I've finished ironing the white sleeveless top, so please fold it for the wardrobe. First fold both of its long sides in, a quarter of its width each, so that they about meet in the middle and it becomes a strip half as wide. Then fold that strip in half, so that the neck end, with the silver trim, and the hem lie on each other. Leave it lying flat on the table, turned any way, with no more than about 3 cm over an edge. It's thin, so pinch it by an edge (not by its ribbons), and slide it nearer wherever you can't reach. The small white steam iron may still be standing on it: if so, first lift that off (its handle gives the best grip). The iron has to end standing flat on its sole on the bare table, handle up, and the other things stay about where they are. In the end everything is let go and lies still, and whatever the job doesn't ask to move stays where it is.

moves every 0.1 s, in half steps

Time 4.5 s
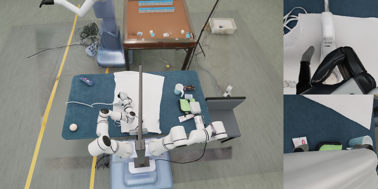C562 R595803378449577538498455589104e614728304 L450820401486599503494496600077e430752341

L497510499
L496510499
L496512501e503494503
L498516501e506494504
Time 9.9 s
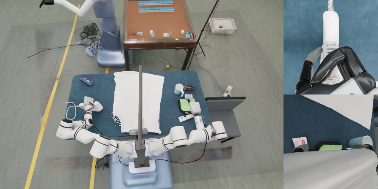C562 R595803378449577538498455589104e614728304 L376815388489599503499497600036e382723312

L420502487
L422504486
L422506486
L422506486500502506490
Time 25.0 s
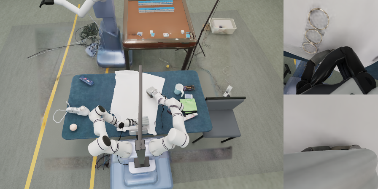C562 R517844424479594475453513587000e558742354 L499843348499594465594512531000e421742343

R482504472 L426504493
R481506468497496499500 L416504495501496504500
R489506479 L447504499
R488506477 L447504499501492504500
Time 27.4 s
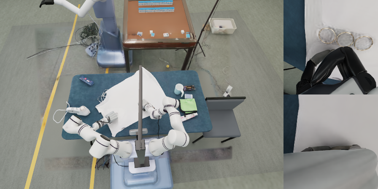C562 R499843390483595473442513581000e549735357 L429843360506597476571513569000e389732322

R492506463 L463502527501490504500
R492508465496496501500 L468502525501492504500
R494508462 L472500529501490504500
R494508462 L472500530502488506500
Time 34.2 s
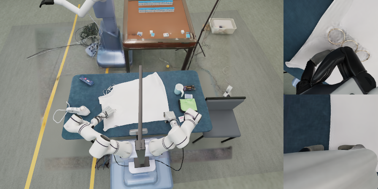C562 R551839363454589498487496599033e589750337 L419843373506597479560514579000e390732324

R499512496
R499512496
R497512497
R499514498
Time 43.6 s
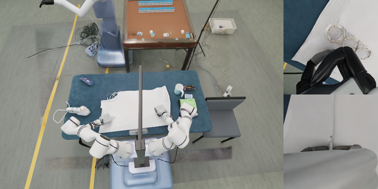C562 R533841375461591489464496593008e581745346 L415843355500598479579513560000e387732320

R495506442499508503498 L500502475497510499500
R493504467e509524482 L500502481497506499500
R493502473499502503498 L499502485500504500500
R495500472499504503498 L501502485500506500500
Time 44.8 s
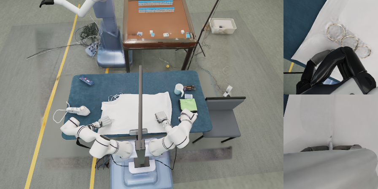C562 R533842362459591492471496596008e582755339 L414843350498598479583513554000e387732319

R495504491 L504502492
R496504493 L504502494
R496504493 L504502494
R496504493 L504502494
R500500500500500500498 L500500500
hold
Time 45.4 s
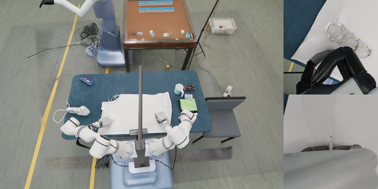C562 R533842362459591492471496596008e582756338 L414843350498598478583513554000e387732319

hold
hold
hold
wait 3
R493470522500504500538
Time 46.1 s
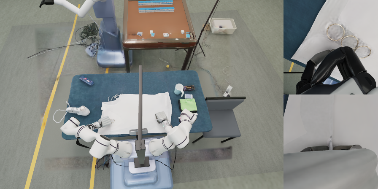C562 R533842362459591492472496596012e582755339 L414843350498598478583513553000e387732319

R487438542499508498538
R481438561502510499519
R483458567502510499505
R486474558500508500500
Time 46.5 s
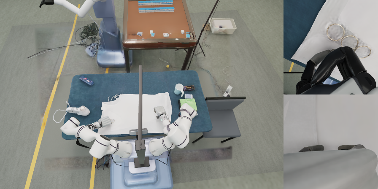C562 R530832373460591494478497597033e580747345 L414843350498598478583513553000e387732319

R482478559500508500500
R482482565502508499500
R481482563502508499500
R483488563502508499500
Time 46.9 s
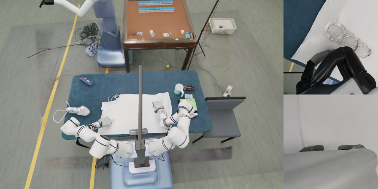C562 R526829385460592496483497599033e576742350 L414843350498598478583513553000e387732319

R481488568502508499500
R486490564501506497500
R484492565500506500500
R481496570500508500500
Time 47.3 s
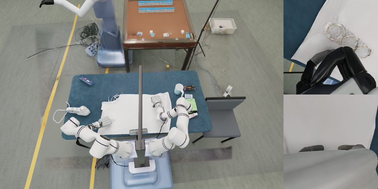C562 R523828396460592498487497599033e572738352 L414843350498598478583513553000e387732319

R481496563502508499500
R480500560502508499500
R479506564499508498500
R481504561500508500500
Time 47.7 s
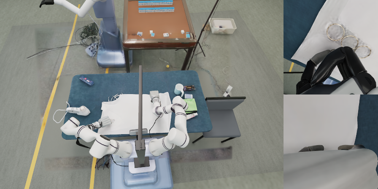C562 R519828412461592501494497600033e564738355 L414843350498598478583513553000e387732319

R480510560500508500500
R481518557500508500500
R481516551500508500500
R489510531
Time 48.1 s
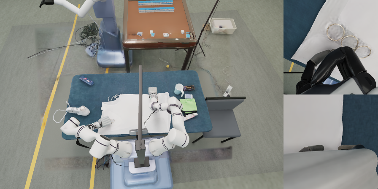C562 R516831422462592502499497600033e557741355 L414843350498598478583513553000e387732319

R490516520500504500500
R494522519
R492522515500504500500
R496518514
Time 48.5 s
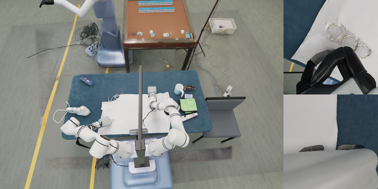C562 R515835426462592503501497600033e552744354 L414843350498598478583513553000e387732319

R495514510
R496512508
R496510508500502500500
R496510508
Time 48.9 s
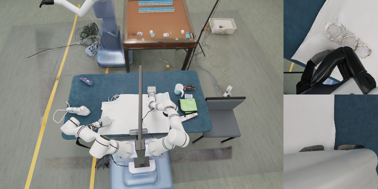C562 R514837428462592504502497600033e550747353 L414843350498598478583513553000e387732319

R497510510502502499500
R498508507
R497504503
hold
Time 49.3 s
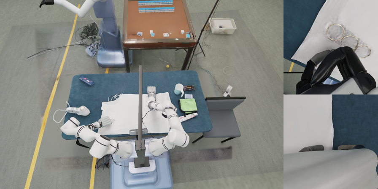C562 R514839429462592504503497600033e548749352 L414843350498598478583513553000e387732319

hold
hold
R498504501
R498510501499502498500
R498512501
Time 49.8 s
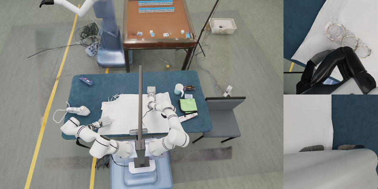C562 R514840429463593505504496600033e547750352 L414843350498598478583513553000e387732319

R498512501
R502514499
R499512498
R501514497
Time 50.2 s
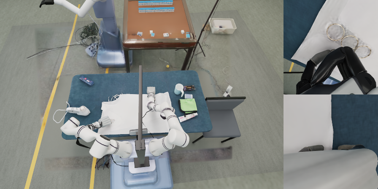C562 R513842430463593505504496600033e545752350 L414843350498598478584513553000e387732319

R500500500
R500500500500500500500
hold
hold
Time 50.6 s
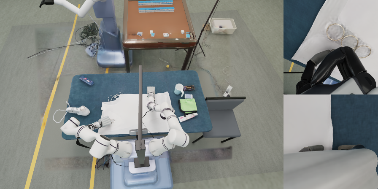C562 R513841430463593505504496600033e545752350 L415843350498598478584513553000e387732319

hold
hold
R499504498500500500492
R499506498500500500492
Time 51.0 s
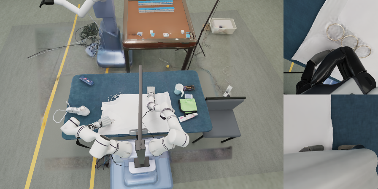C562 R513842430463593506504495600033e545752350 L415843350498598478584513553000e387732319

R497508499500500500484
R497508499498500501484
R501508497498500501488
R502506499500500500491
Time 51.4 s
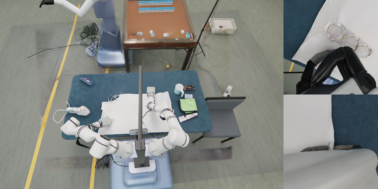C562 R513843430462593506504495600008e544753349 L415843350498598478584513553000e387732319

R497508499
R497506499
R499504496
R499504496
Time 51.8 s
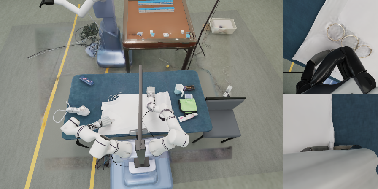C562 R513843430463593506503495600008e543754349 L415843350498598478584513553000e387732319

R499504496
R499504496
R500500500
hold
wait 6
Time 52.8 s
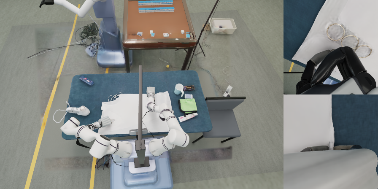C562 R513843430463593506503495600008e543754349 L415843350498598478584513553000e387732319

R499474498499498503498
R499446498497496503498
R502424493499498504498
R502418487500498506498
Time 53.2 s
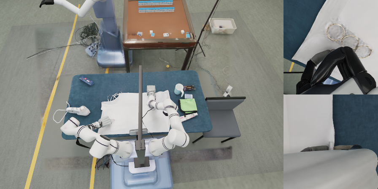C562 R513832428460592503501497600008e551743354 L414843350498598478583513553000e387732319

R503420472
R506422460501498504498
R505432447501496504498
R507440441501496504498
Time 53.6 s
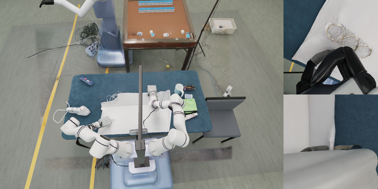C562 R513818418457590502499497600008e560732357 L414843350498598478583513553000e387732319

R507452439
R507462439501496502498
R505474454
R505484452502498499498
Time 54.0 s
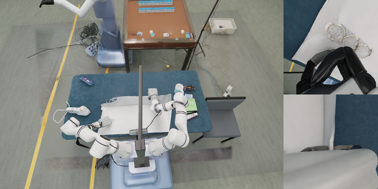C562 R514812407456590501496497600008e565727356 L414843350498598478583513553000e387732319

R505488439502496499498
R505494447
R506502449
R507506439502498499498
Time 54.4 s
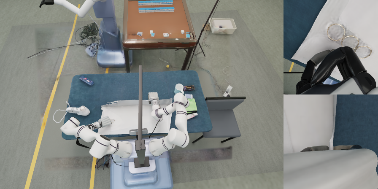C562 R514811397456590501495496600008e565728356 L414843350498598478583513553000e387732319

R505510446
R504520450499496498498
R505532446501496497498
R503530453
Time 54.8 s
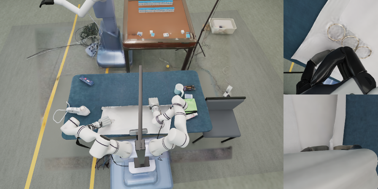C562 R515816384457590500492496600008e563737355 L414843350498598478583513553000e387732319

R503536459499498498498
R503548459501498497498
R502544463
R502542474499498498498
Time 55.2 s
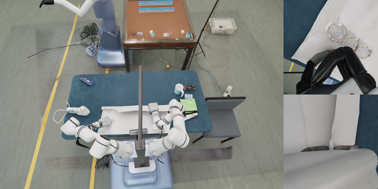C562 R515825377459591499489496599008e561746353 L414843350498598478583513554000e387732319

R503540484
R504540486499500498498
R504528492
R503522497501502497498
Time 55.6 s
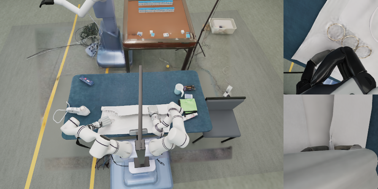C562 R515832373460591498488497599008e559751350 L414843350498598478583513554000e387732319

R504520501
R505516503
R504514505
R504512505
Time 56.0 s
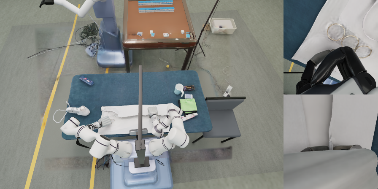C562 R515836373460592498488497599008e558754349 L414843350498598478583513554000e387732319

R506510504502502499498
R506510504
R506510504
R506504504
